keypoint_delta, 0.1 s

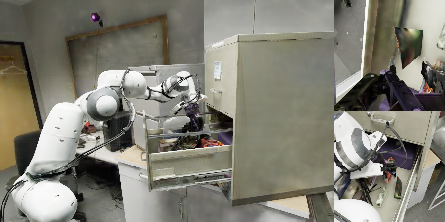R 143 341 836, 18 88 -44, -26 47 84, 44. Camera 659, -1 23 97, 100 5 0

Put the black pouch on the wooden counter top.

R507544480499499497499503506
